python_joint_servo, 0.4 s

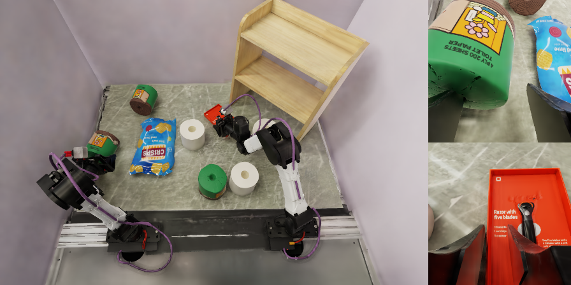R joints 25 134 65 52 -12 -4, 502 -31 23, 76 59 -27, 62 -79 0, 29. L joints 52 104 20 66 58 -1, 307 460 70, 98 -14 -16, -9 -95 29, 78. Camera -164 27 976, 51 -4 -86, -3 -100 2
right.servo_j([0.435, 2.337, 1.142, 0.914, -0.214, -0.061])
right.gripper.move(0.029)
left.servo_j([0.907, 1.809, 0.342, 1.147, 1.021, -0.024])
left.gripper.move(0.078)

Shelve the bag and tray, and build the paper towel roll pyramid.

right.servo_j([0.440, 2.338, 1.138, 0.936, -0.211, -0.057])
right.gripper.move(0.000)
left.servo_j([0.906, 1.807, 0.342, 1.153, 1.005, -0.024])
left.gripper.move(0.077)
